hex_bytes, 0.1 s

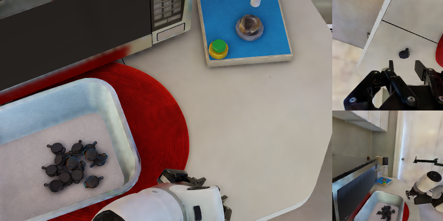R 80 915 322, 43 78 45, -73 1 68, 46. Camera 954, 0 88 47, 100 0 0

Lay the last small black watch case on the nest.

80E80281F8018038097A8
